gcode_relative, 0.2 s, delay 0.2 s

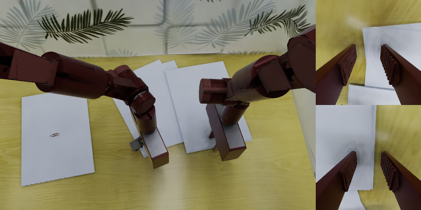R 376 -200 30, 0 4 -100, -99 -17 0, 34. L 363 -10 32, 2 -4 -100, 94 35 0, 32. Camera 62 -17 893, 46 -2 -89, -4 -100 0

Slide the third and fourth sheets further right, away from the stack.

T1 G91 G1 X0.0 Y0.3 Z-0.8 A0.0 B0.0 C0.0 S33.0
T2 G91 G1 X0.3 Y-0.6 Z-0.2 A0.0 B0.0 C0.0 S32.1
